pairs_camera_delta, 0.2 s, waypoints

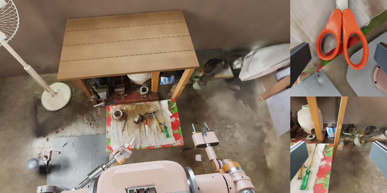R 366 196 1206, -10 -66 75, 99 -13 2, 78. L -152 439 1463, 16 23 96, 86 44 -25, 78. Camera 1516, -2 -48 -88

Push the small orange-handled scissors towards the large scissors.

R: position x=+2 y=-1 z=+1 rotation rx=-0.1 ry=+0.0 rz=+0.0 grip=-1 | L: position x=+0 y=+1 z=+2 rotation rx=+0.1 ry=+0.0 rz=-0.3
